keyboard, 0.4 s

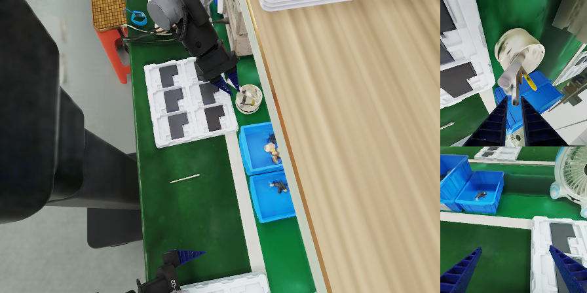R -27 569 -142, 79 56 26, 31 0 -95, 103. L 44 603 361, 53 77 -36, 85 -48 24, 22. Camera 707, 0 96 29, 100 0 0

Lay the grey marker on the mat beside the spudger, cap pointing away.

L> d20 f28 s10
